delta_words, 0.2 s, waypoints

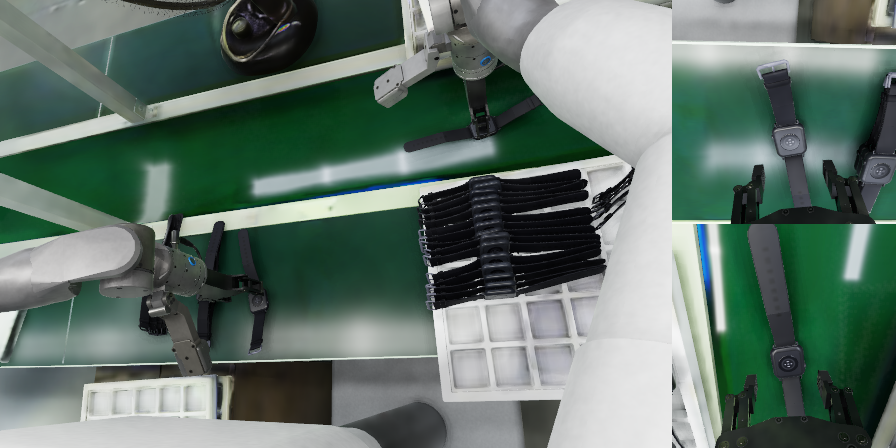R 5 667 393, 0 100 0, -11 0 99, 58. L -407 661 126, 1 100 -1, -99 1 -11, 57. Camera 720, -32 89 32, 94 34 0

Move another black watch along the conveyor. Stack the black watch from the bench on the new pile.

R down 2 near 1 tipaway 0 open 1 L left 1 down 1 near 1 tipaway 0 open 1
